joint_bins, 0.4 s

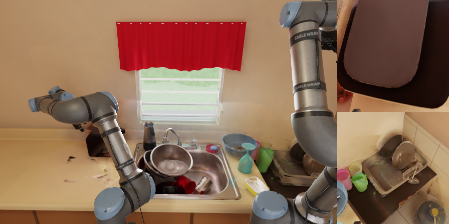R joints -95 -71 -57 -113 71 30, 289 -558 712, 43 -37 -82, -65 -76 0, 87. L joints -43 -127 -62 -89 66 129, 665 659 191, 21 -37 -91, -97 -18 -15, 87. Camera -640 66 875, 92 2 -40, 2 -100 0

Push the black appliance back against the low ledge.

128 128 128 128 128 128 254 132 159 102 133 125 72 254
